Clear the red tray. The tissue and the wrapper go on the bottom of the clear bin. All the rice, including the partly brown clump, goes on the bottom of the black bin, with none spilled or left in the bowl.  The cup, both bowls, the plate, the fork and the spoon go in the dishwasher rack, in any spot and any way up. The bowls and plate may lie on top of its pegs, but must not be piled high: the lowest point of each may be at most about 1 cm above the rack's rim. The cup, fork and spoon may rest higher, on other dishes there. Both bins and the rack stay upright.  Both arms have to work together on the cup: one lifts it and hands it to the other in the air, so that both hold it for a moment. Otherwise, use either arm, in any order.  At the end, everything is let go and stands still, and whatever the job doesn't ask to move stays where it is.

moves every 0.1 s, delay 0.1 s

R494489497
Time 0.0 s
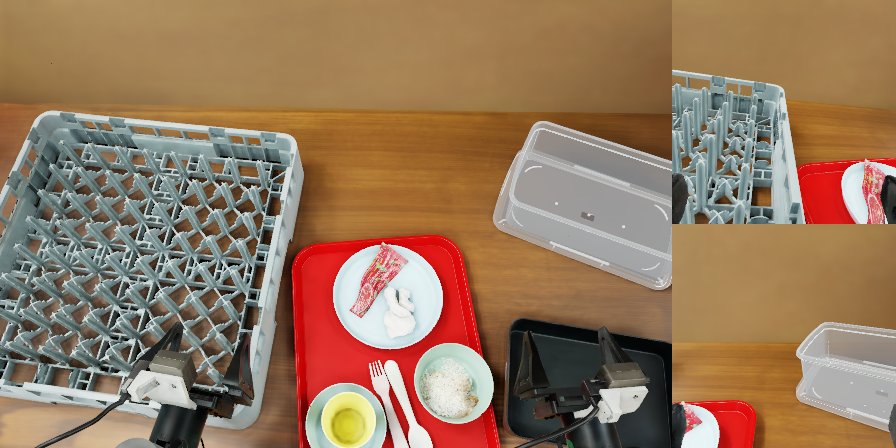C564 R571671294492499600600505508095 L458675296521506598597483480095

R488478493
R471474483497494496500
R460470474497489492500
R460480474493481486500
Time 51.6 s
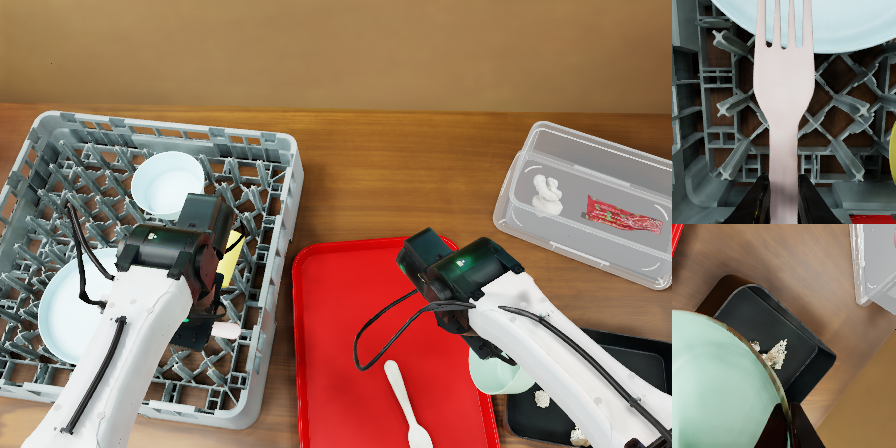C564 R560685302554582517566446552005 L443686302475597501510502599015

R432505481500499552497 L430496533504493498490
R433506479499499551497 L430500534503499498490
R430504480499499551497 L443508528503504499490
R427502479499499551497 L456515523503506499490
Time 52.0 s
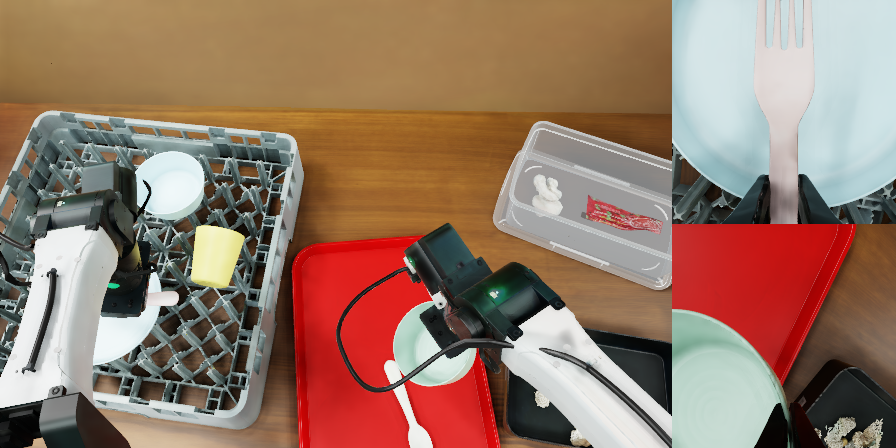C564 R539685304506595530585479549005 L420688311475597497496502600015

R421508478495499543497 L475518514502506499490
R418514476491500535497 L485520510502505499490
R416508482492502523497 L494513505501503499490
R419503488493505512497 L497507500
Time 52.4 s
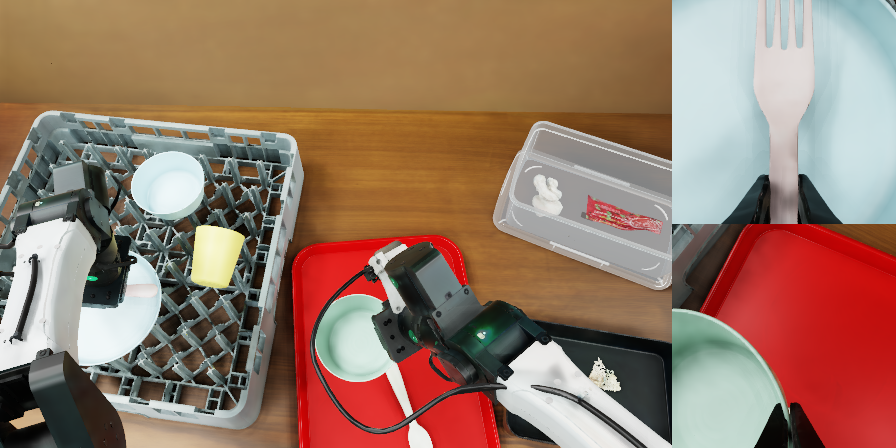C564 R516684305468586538585509552005 L411694316474597500499500600015

R420496494495506507497 L497501501
R420486501498507506497 L497499502
R423488501499507505497 L497499502
R424493500498506504497 L497499502
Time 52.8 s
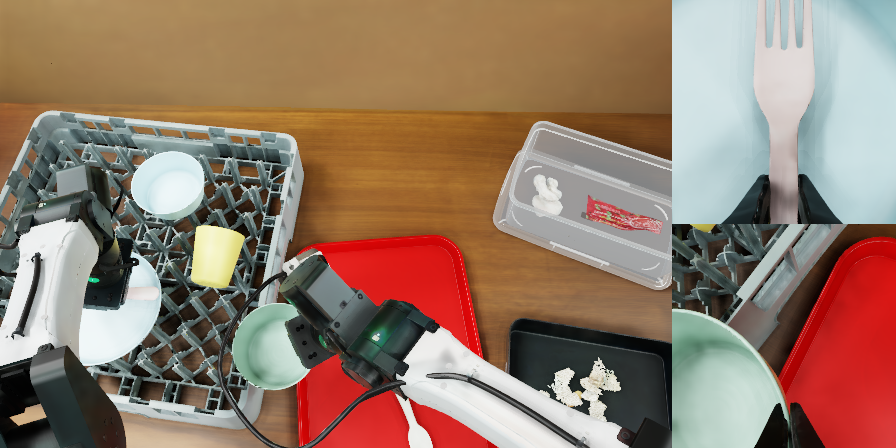C564 R487687302461586534584518552005 L412696316475597499500501600015

R432500500499505504497 L497499502
R440505500499504504497 L497499502
R462512500498504503497 L497499502
R478516500498503502497 L498499502
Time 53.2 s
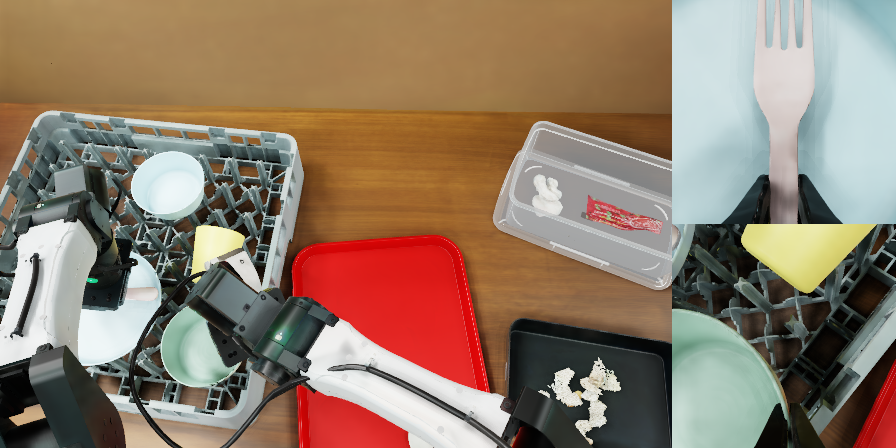C564 R461689303460585535584519550005 L411696316475597499500502600015

R490509501498503502497 L499499503
R493500502499502504497 L500499503
R495499501499501503497 L500499503
R496499499 L499499503
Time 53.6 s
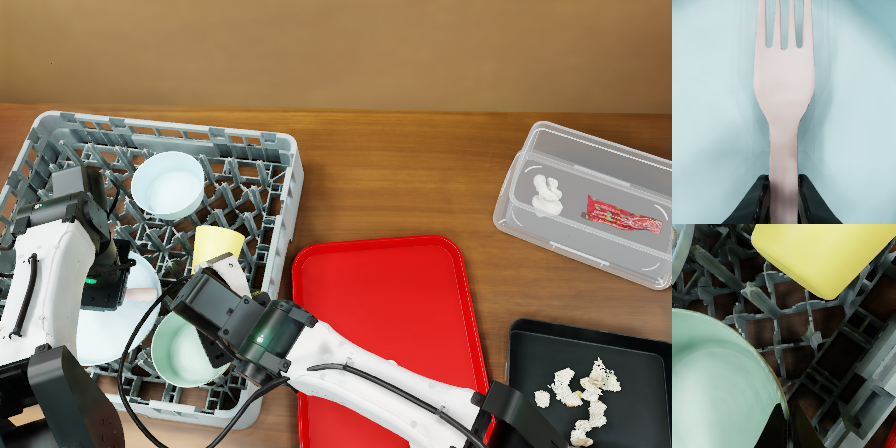C564 R458692304461585535585519549005 L411697316476597499501502600015

R497500499 L499499503
R497500499 L499499503
R497500499 L499499503
R497499498 L500499503
R497499498 L500498502
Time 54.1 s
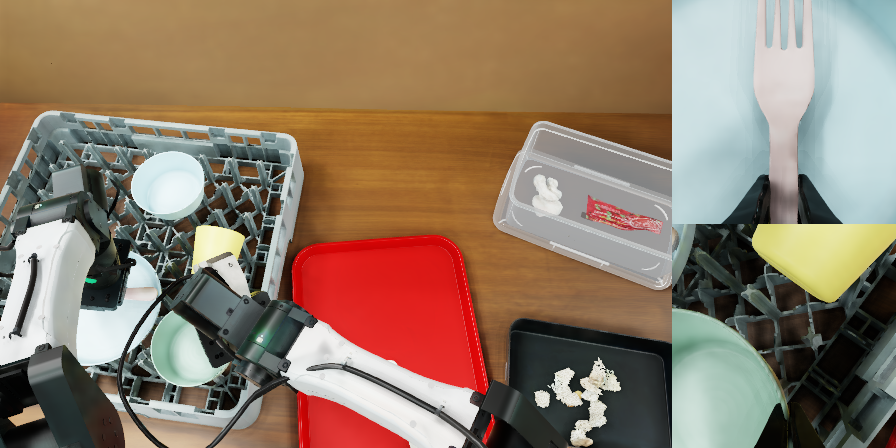C564 R458692304461585536585519549005 L411697316476597499501501600015

R497499498 L499498501
R497499499 L499498501
R497499498 L499498501
R497499499 L500498502
R497499498 L500498502
R497499498 L500498502
R497499499 L500498502
R498499499 L500498501
R497499498 L500498501
R497499498 L499498501
R498499498 L499498501
R498499498 L500498501
R498499498 L500498501
R498499498 L500498501
R498499498 L499498501
R498499498 L500498501
R495503495497499503497 L500498501
R493508492495498504497 L500498501
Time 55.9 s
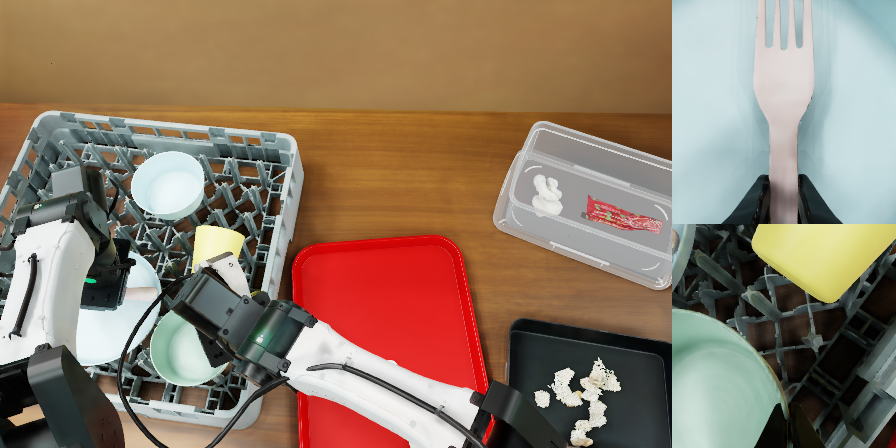C564 R457692304460584536585520548005 L411697316476597499501501600015

R496509492495498503529 L499502502502500500490
R501511492495499500529 L498506503
R504513493496499498518 L499506500501500500514
R505513494496499498500 L501506495499500499512
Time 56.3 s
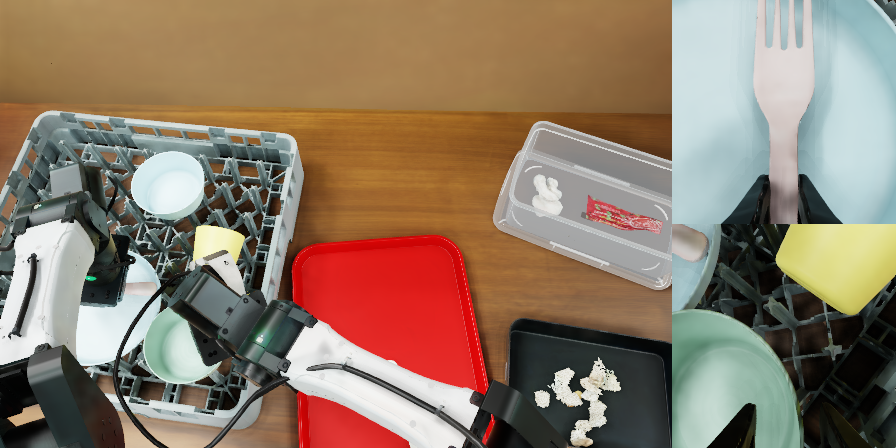C564 R455691304455582535584525548032 L410697318475597503501497600015

R505513494497499497500 L502506494498501499509
R506513495497499497500 L501505494
R506513495497499497500 L501504495
R506513495497499497500 L501504494
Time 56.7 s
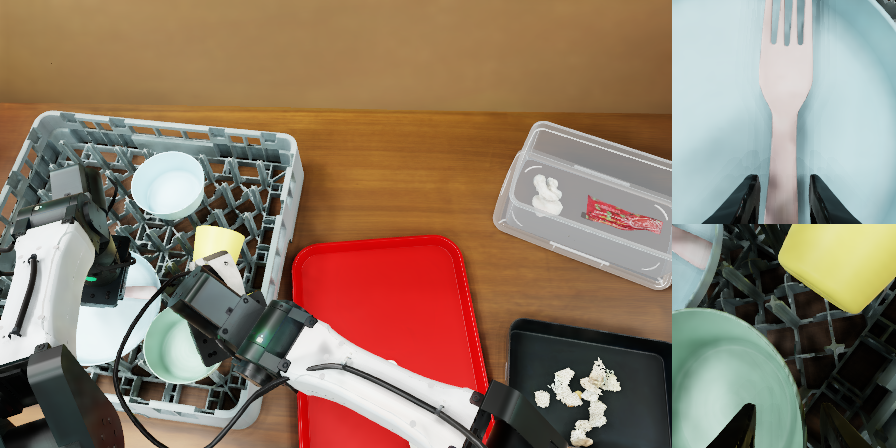C564 R454691303455582534584526548032 L410697318475597503501497600026

R511484501499500499500 L501504495
R516455507501501501500 L501504495
R532444507501501501500 L505479497501500500500
R543435507503502503500 L508455499504500501500
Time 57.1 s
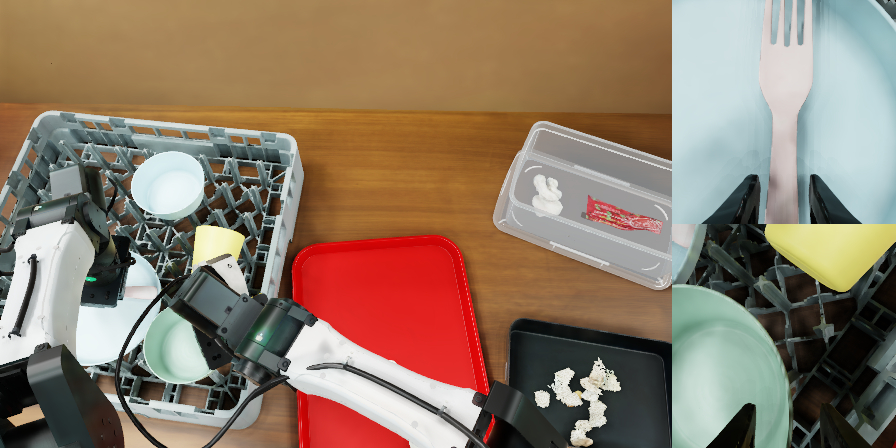C564 R457691302459586531585523548032 L410697318475597503501497600026

R566448510505507503500 L517434499506501502500
R582470510507512500500 L523421501509501503500
R591494507507517496500 L547443491507505501500
R594504505506521494500 L565471482504508499500
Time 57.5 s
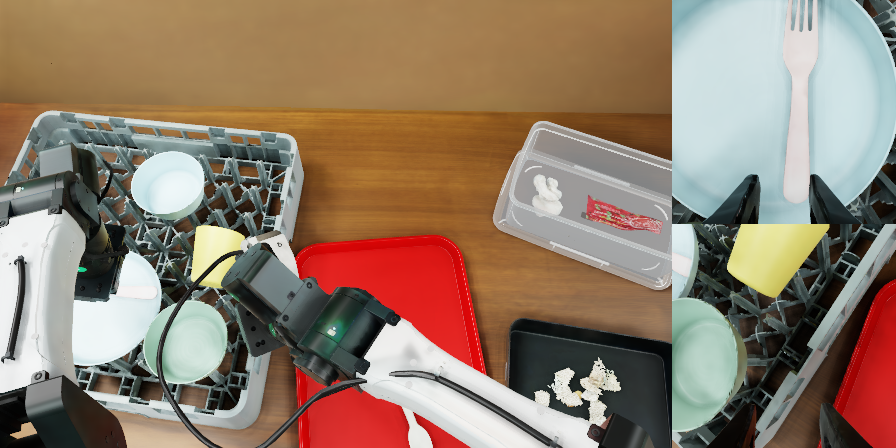C564 R477674303458582539588524542032 L416681315476597502504499600026

R595505504506523493500 L577493476501515496500
R595503504507525494500 L579502473500519494500
R597503503507526493500 L578503474501524493500
R599506501506526492500 L579501474501527493500
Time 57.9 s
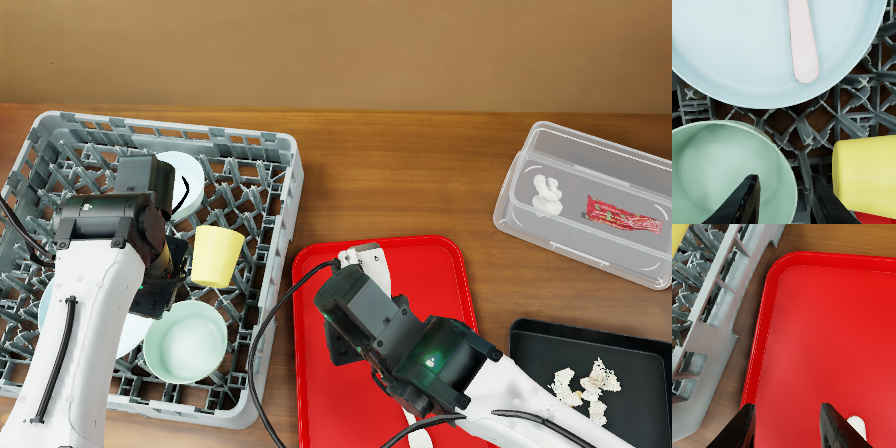C564 R505675302474582551596517523032 L440677308481598508524497597026

R598508500506525491500 L580501474501529492500
R597509499506525490500 L579502474501529492500
R595509499506523490500 L579504473499529492505
R594509499506521491500 L579506473498529492505
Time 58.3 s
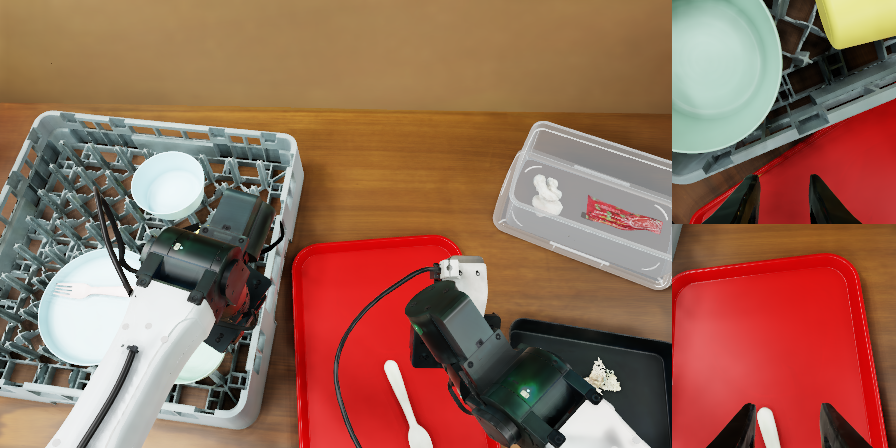C564 R535676302493579560599510497032 L467678301491599513555493583027

R592509497504515491500 L581503475498529492505
R588508497503509492500 L582502476498530492500
R584509496500502493500 L581502476498529493500
R579512493497496493500 L581500477499529492500
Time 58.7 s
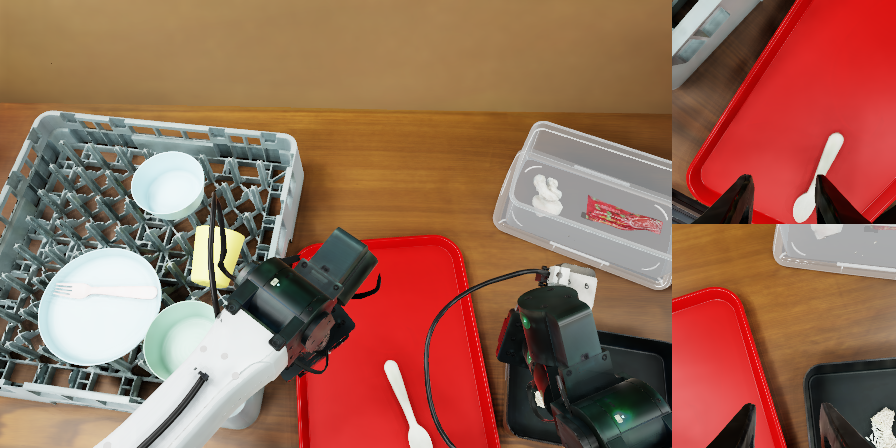C564 R563676302511575565597507476032 L490679293502599513577490563032

R558514492495491494500 L578503475499524493500
R538514493495488495500 L577507475499520495500
R514512495496487498500 L564529476498513498500
R501512495496489499500 L552548479498508499500
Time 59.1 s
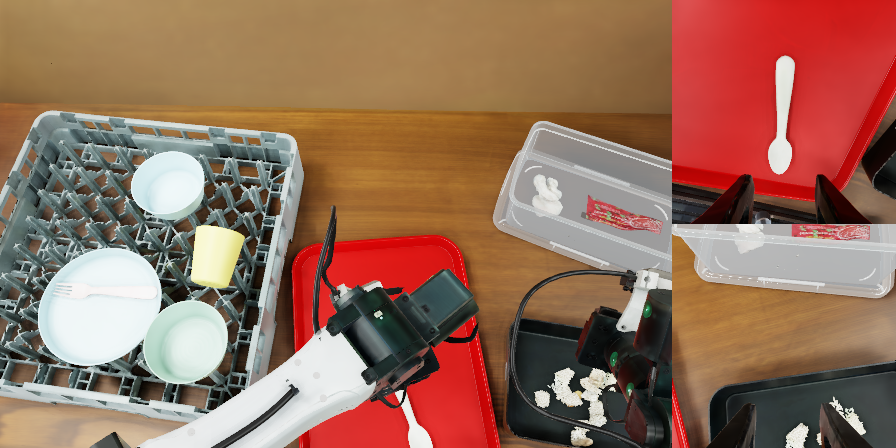C564 R589677300519575564595501470032 L520683284513599510592485535032

R495511496497492500500 L527563484497502501500
R497510495498495500500 L505573485496500504500
R499510495498497500500 L493563488496498505500
R499510494498498500500 L490549489496499505500
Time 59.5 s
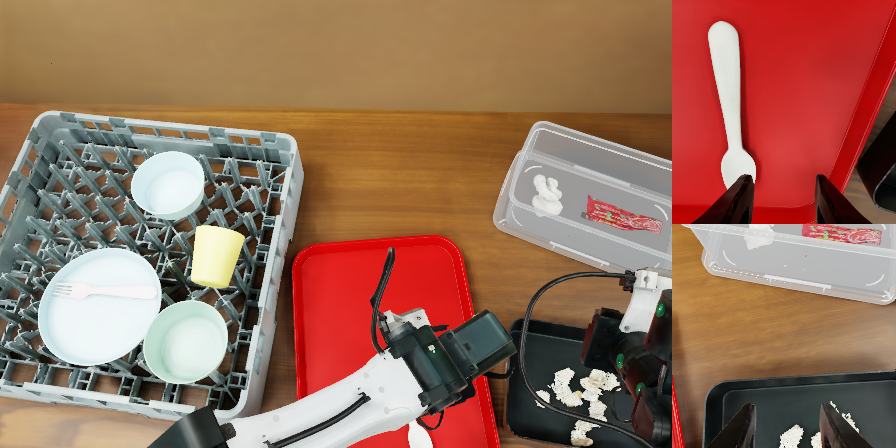C564 R589677301515575564597500477032 L531702281516598509594482530032

R500510494 L493527491497499503500
R500510494 L495514492
R500510494 L496507493
R500510494 L496506494
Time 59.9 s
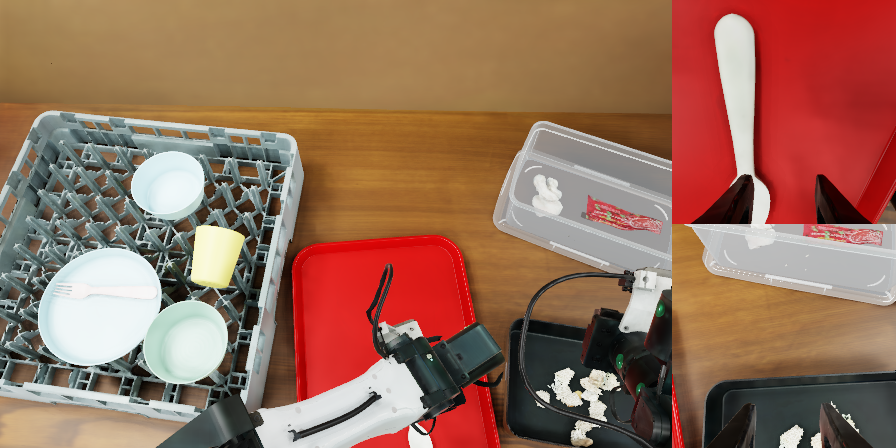C564 R589677301515575564597500477032 L530710280514599508594484531032

R500510494 L496506493
R500507495 L497506493
R500503498 L496506493
L496505494
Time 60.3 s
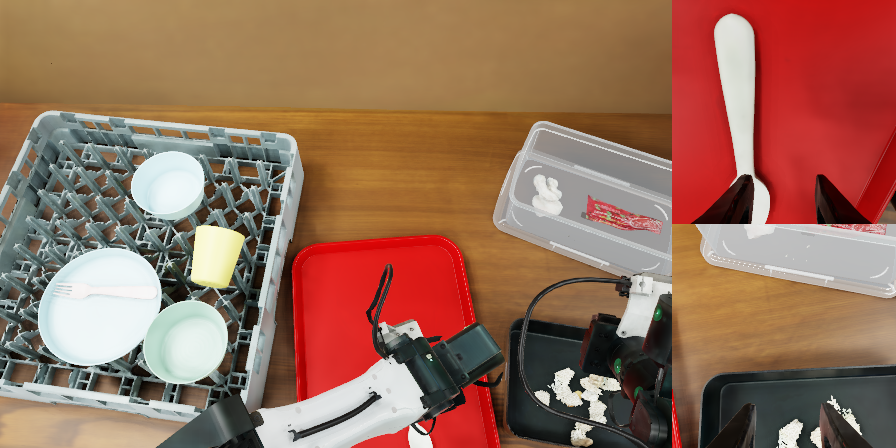C564 R589680299515576563598500478032 L530710280514599508594484531032

L496505494
L497505493
L497505493
L497505494
L497505494
L497505493
L497505493
L496505494
L496505494
L497505494
L497505493
L497505493
L497505494
L497505494
L496505494
L497505494
L497505493
L490520489495499507500
L484535486492498512500
L481542484491498514500
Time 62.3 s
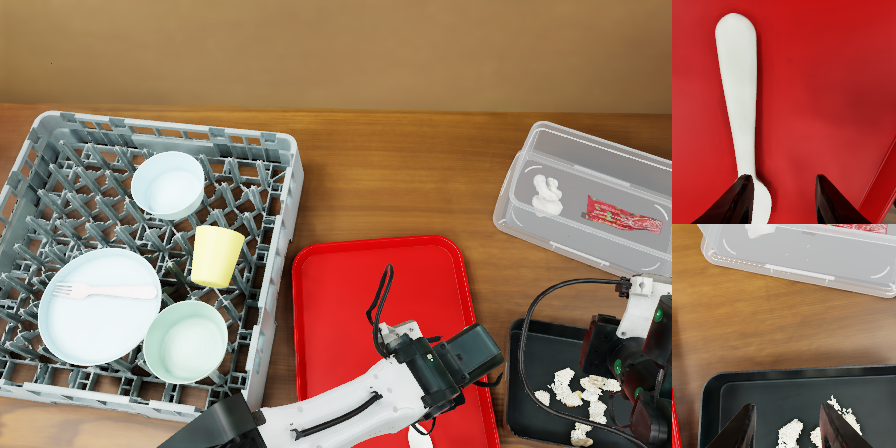C564 R589680299514576563598500478032 L529712280512599507594487532032

L482539485492498513500
L483532486493499511500
L484529486493499510500
L487521488495499508468
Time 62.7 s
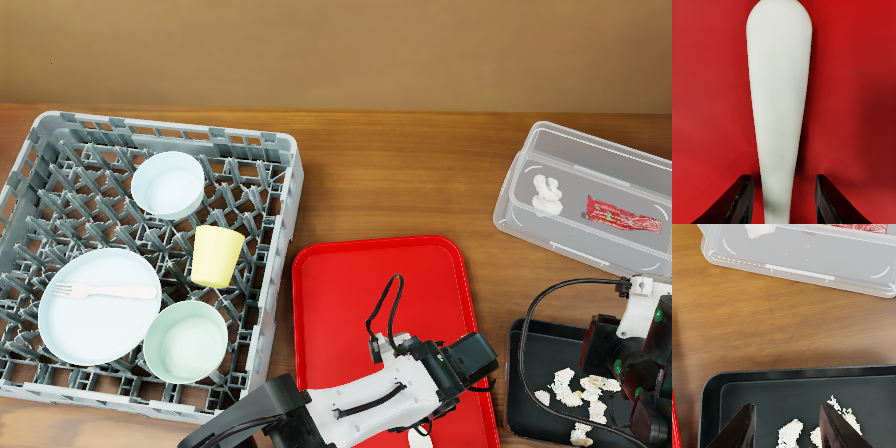C564 R589680299514576563598500478032 L526723278501600501594499533032

L489515489496500506468
L487515489496500507487
L487515489496500507487
L487515489496500507487
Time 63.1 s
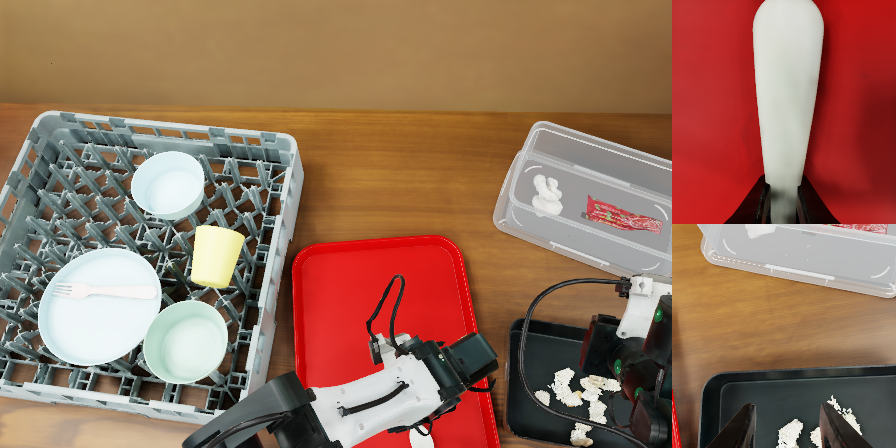C564 R589680299514576563598500478032 L526724278501600500594499533013

L494493493498500503490
L501471497500500500490
L501446499
L507423503503499495490
L500409508505495493490
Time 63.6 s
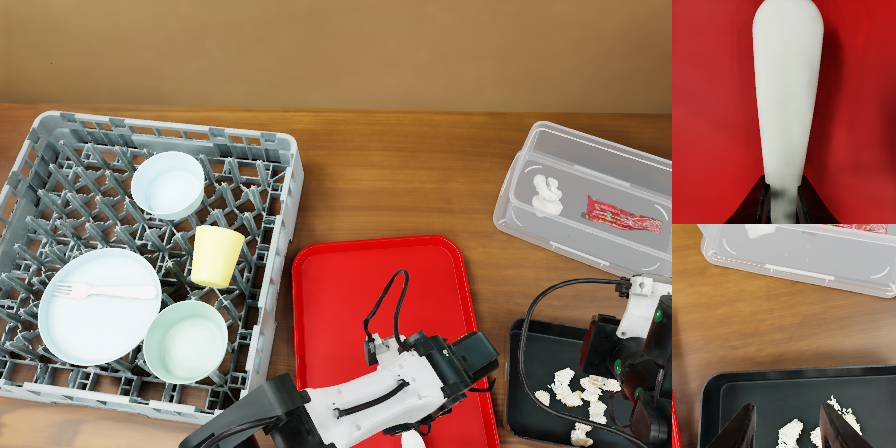C564 R589680299514576563598500478032 L522717275493600496594508533013

L492407511505492492490
L467426510504485495490
L446443511503479498490
L429463512502472499490
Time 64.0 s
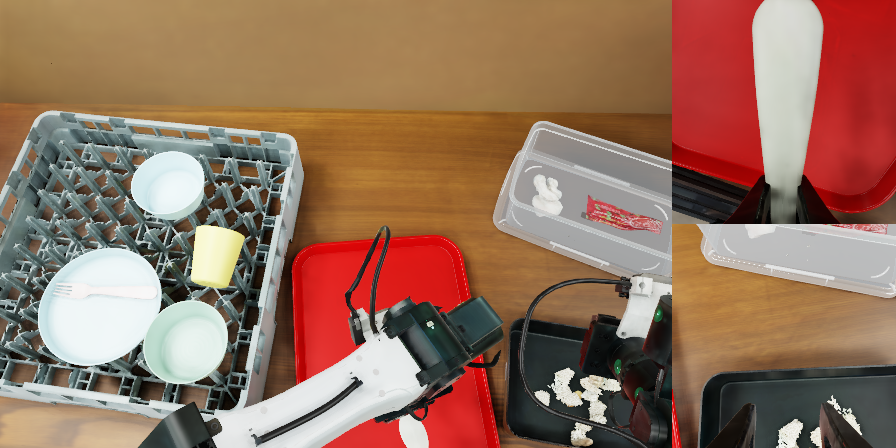C564 R589680299514576563598500478032 L518693278497600498592504539013

L421478513503469499490
L415489512502467501490
L414493510501467501490
L415494510501467502490
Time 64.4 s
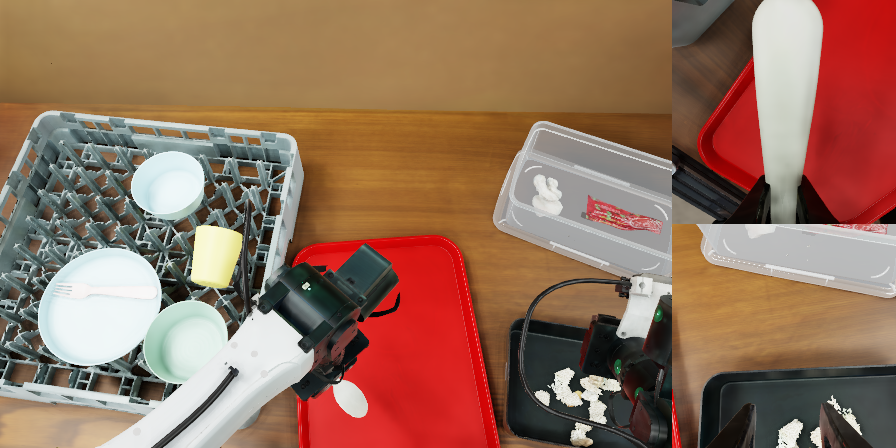C564 R589680299514576563598500478032 L490683286500600500571500571013

L415494509501468502490
L417492513502469501490
L418491516502470501490
L419492515501473501490
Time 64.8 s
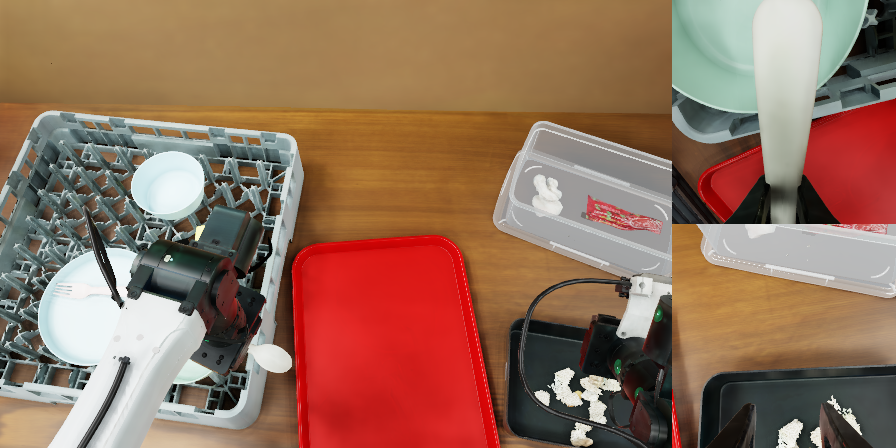C564 R589680299514576563598500478032 L462681293500600501535499594013

L420492516500476501490
L421493517500482500490
L421494516500487500490
L423503518501495501490
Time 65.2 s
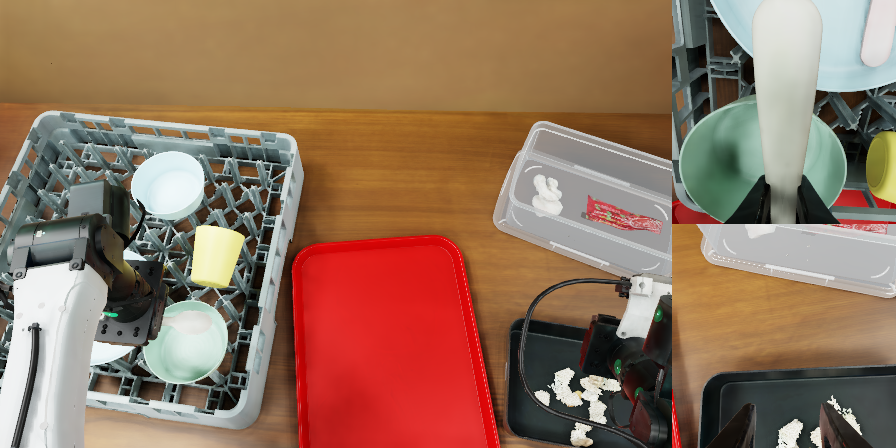C564 R589680299514576563598500478032 L433679301500600501503499600013

L425514520502500502490
L448533512500504500490
L468545503498505499490
L489547496496505498490
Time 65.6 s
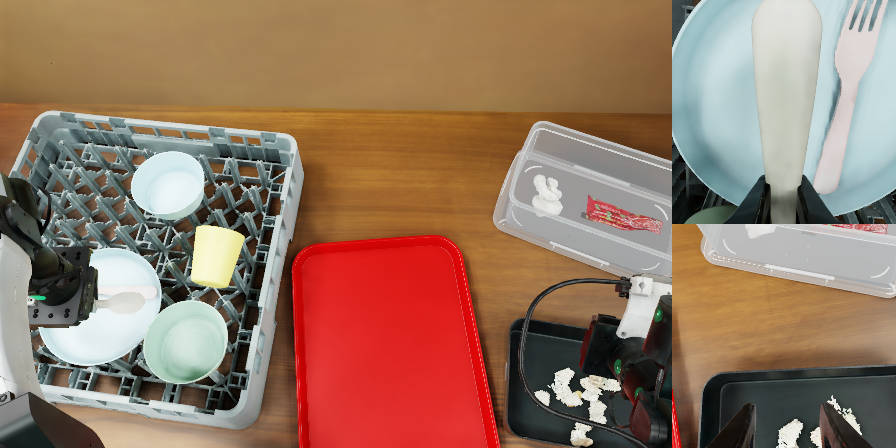C564 R589680299514576563598500478032 L411684307499600503496497600013

L500549493495504497490
L504532494496503498514
L505516493497502498513
L503492496499501500510
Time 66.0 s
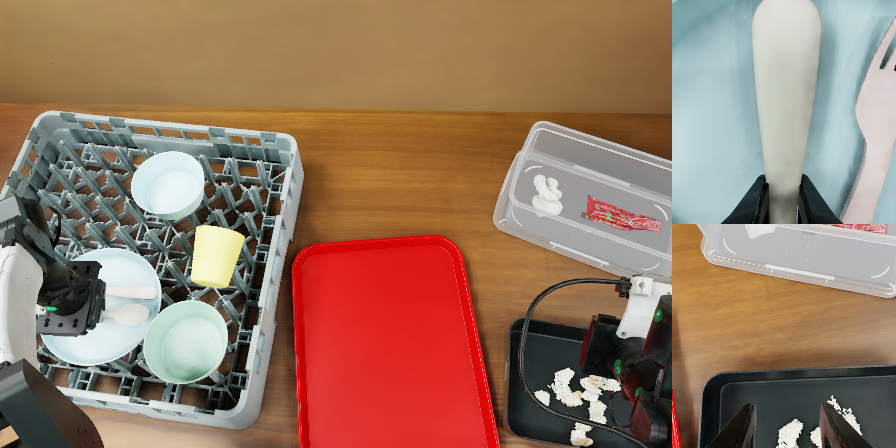C564 R589680299514576563598500478032 L408698308500600501500499600020

L502478498
L501464499
L499454504503501502500
L499460504503501502500
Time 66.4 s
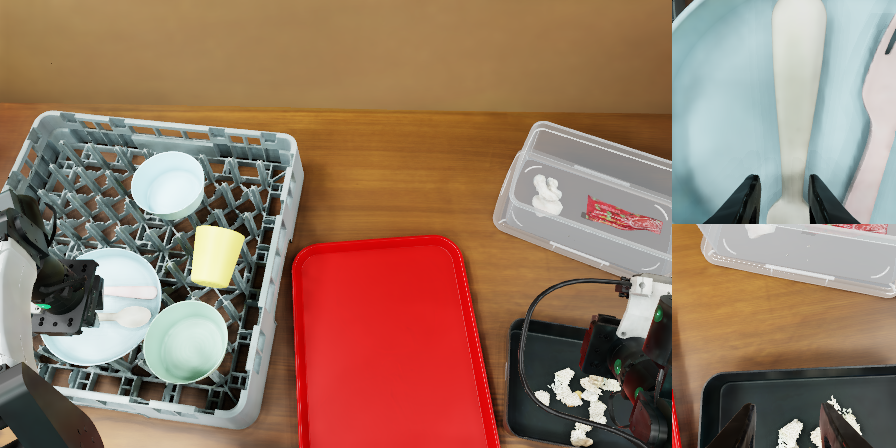C564 R589680299514576563598500478032 L408693306501600498500502600025

L500467503503501502500
L501478502502501502500
L501486502
L501490501
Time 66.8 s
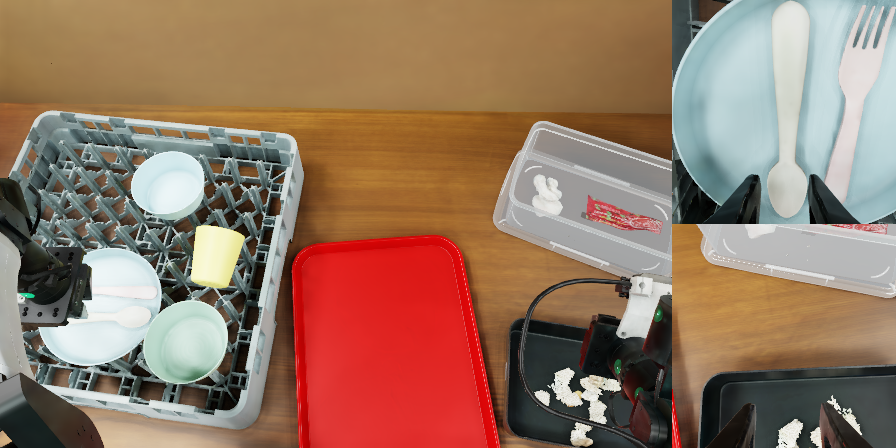C564 R589680299514576563598500478032 L408686307501600499500501600025

L501491500
L501491500
L501491501
L501491501
L500493501
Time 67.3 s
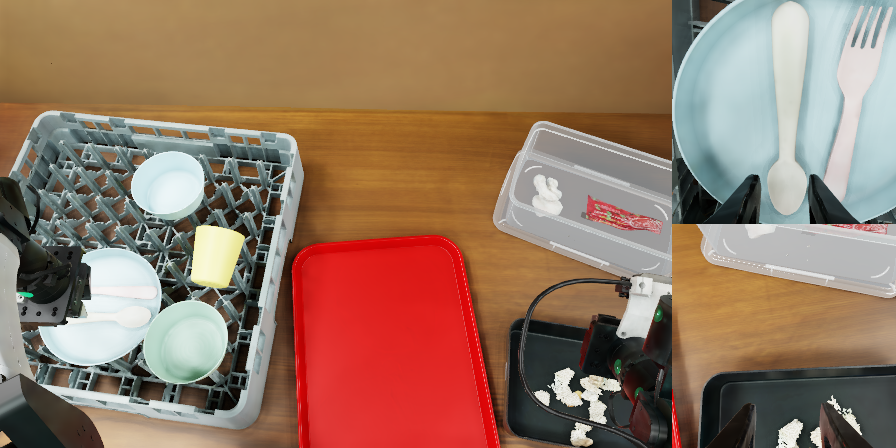C564 R589680299514576563598500478032 L408685307501600499500501600025

L501494500
L501494500
L501494500
L501494500
L501494500
L501494500
L500494500
L500495500
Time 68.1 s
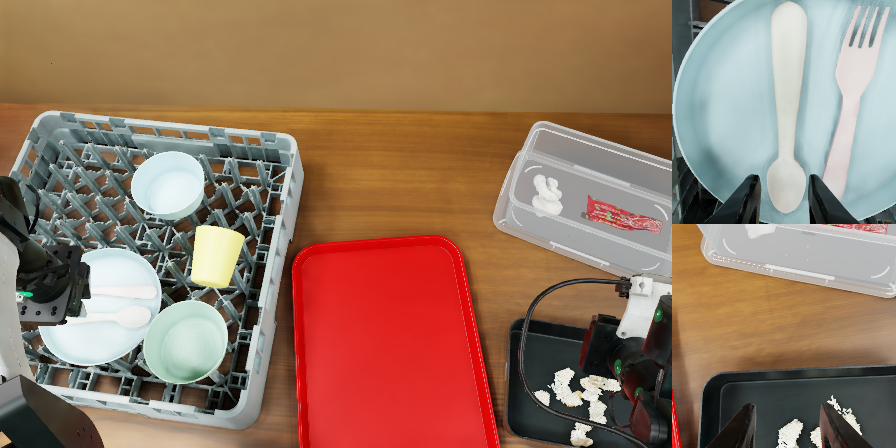C564 R589680299514576563598500478032 L408684307501600499500501600025

L500497500
hold
hold
hold
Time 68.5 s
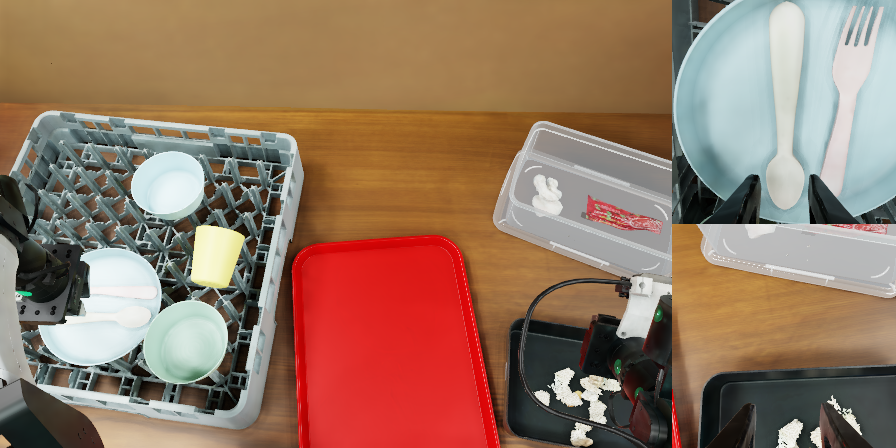C564 R589680299514576563598500478032 L408684307500600500500500600025

hold
hold
hold
hold
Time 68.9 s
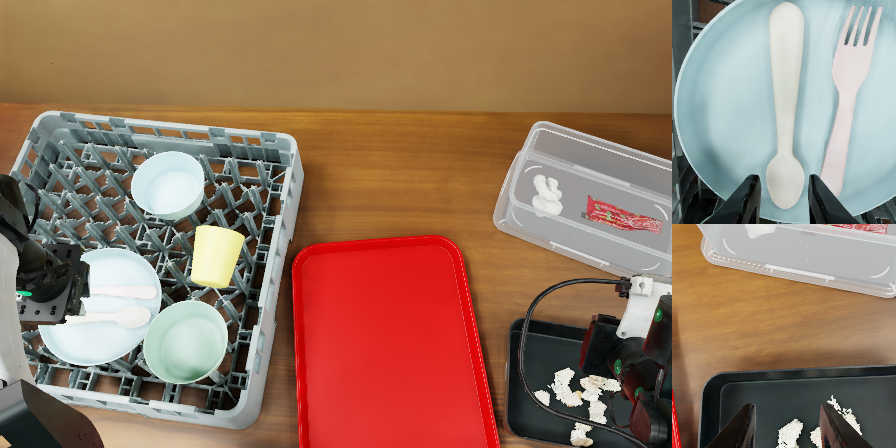C564 R589680299514576563598500478032 L408683307500600500500500600025

hold
hold
hold
hold
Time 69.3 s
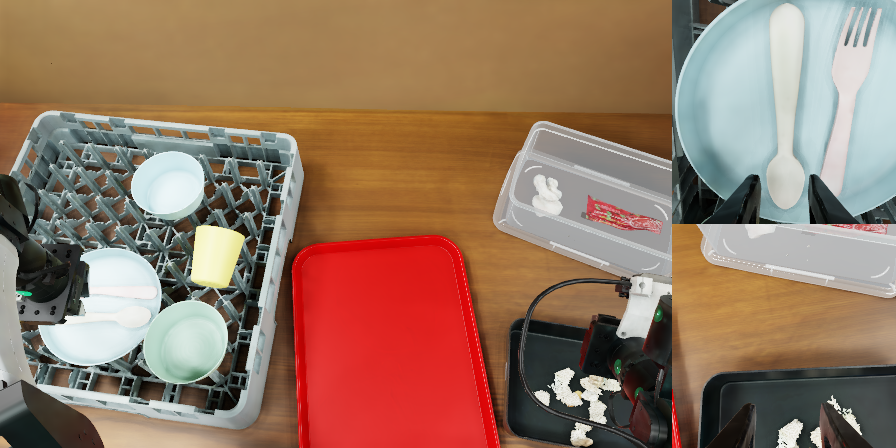C564 R589680299514576563598500478032 L408683307500600500500500600025

hold
hold
hold
hold
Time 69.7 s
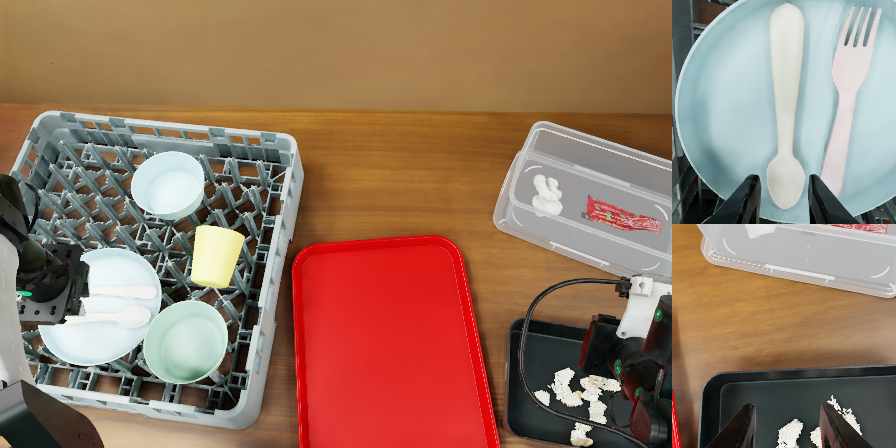C564 R589680299514576563598500478032 L408683307500600500500500600025

done
